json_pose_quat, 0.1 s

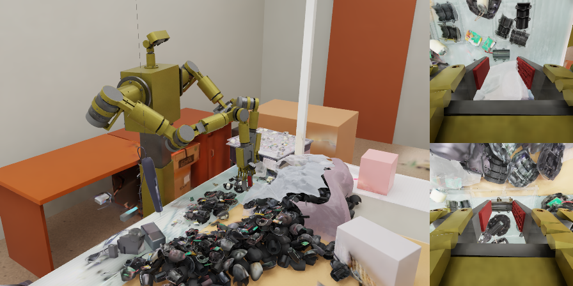R 527 -78 56, 10 -3 -99, -34 -94 0, 36. L 474 123 53, -5 -14 -99, -95 32 0, 46. Camera 941 -1679 874, -32 88 -34, 94 34 0
{"right": {"position": [0.527, -0.078, 0.056], "rotation": [0.008, 0.983, -0.174, 0.052], "gripper": 0.036}, "left": {"position": [0.474, 0.123, 0.053], "rotation": [0.061, 0.582, -0.810, 0.043], "gripper": 0.046}}

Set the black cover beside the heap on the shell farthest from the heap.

{"right": {"position": [0.477, -0.064, 0.074], "rotation": [0.003, 0.997, -0.062, 0.052], "gripper": 0.031}}
